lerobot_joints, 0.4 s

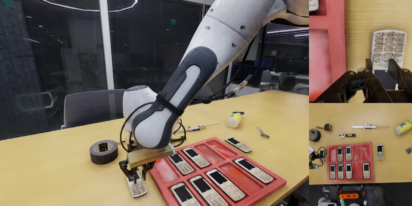R joints 21 30 11 -119 -15 149 43, 493 321 31, 0 0 -100, 0 100 0, 30. Camera 67 458 473, 86 -40 -31, -42 -91 0
{"j1.pos": 20.8, "j2.pos": 30.2, "j3.pos": 11.4, "j4.pos": -119.1, "j5.pos": -15.0, "j6.pos": 149.0, "j7.pos": 43.2, "grip.pos": 35}

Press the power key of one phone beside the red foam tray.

{"j1.pos": 19.9, "j2.pos": 28.7, "j3.pos": 12.0, "j4.pos": -121.2, "j5.pos": -14.2, "j6.pos": 149.3, "j7.pos": 42.4, "grip.pos": 0}
